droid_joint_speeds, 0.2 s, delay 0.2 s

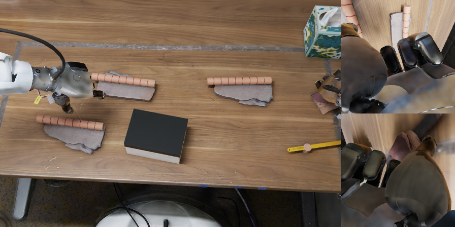R joints -30 -64 -33 -69 -82 25 -7, 617 -539 26, 28 -55 -79, -89 -45 0, 85, tips -31 -120 242, -29 -220 241, -3 -143 149, 20 -139 146, 38 -145 136. L joints -5 74 74 -103 45 -42 -8, 504 215 135, 14 9 -99, 54 -84 0, 74, tips -29 121 243, -30 208 243, -4 148 149, 15 150 144, 34 154 132. Camera -6 -53 1114, 44 2 -90, 5 -100 0

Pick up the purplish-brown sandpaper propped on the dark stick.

[0.00, -0.01, -0.01, 0.00, 0.01, 0.00, -0.01, 0.08, 0.000, 0.000, 0.000, 0.000, 0.000, 0.000, 0.000, 0.000, 0.000, 0.000, 0.000, 0.000, 0.000, 0.000, 0.000, 0.00, 0.00, 0.00, 0.00, 0.00, 0.00, 0.00, 0.19, 0.000, 0.000, 0.000, 0.000, 0.000, 0.000, 0.000, 0.000, 0.000, 0.000, 0.000, 0.000, 0.000, 0.000, 0.000]
